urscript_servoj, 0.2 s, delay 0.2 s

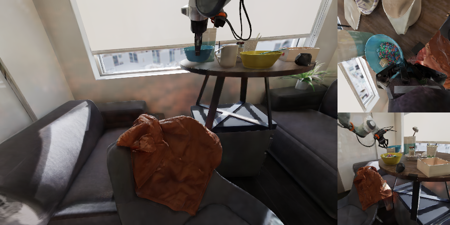R joints 7 27 -1 -84 -27 129 -29, 782 11 79, 37 -32 -87, -66 57 -49, 4. Camera 177 522 148, 78 -41 -47, -49 -87 -6
servoj([0.1236, 0.4714, -0.0241, -1.4617, -0.4661, 2.2563, -0.4999])
rq_move(242)

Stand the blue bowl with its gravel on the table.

servoj([0.1401, 0.4760, -0.0410, -1.4684, -0.5074, 2.2786, -0.4599])
rq_move(255)
